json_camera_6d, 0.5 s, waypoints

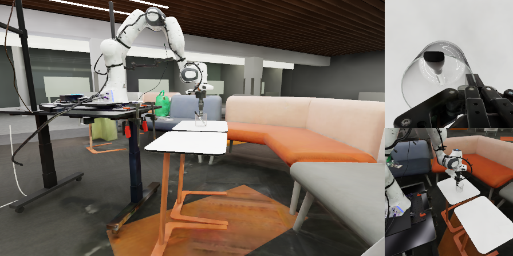R 60 -93 1455, 0 98 18, 2 -18 98, 4. Camera 256, 0 -98 -19
{"arm": {"position": [0.060, -0.093, 1.455], "rotation": [-1.000, -0.002, 0.019, 0.019, -0.184, 0.983], "gripper": 0.004}}

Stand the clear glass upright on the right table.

{"arm": {"position": [0.056, -0.133, 1.432], "rotation": [-0.999, -0.009, 0.042, 0.043, -0.183, 0.982], "gripper": 0.000}}
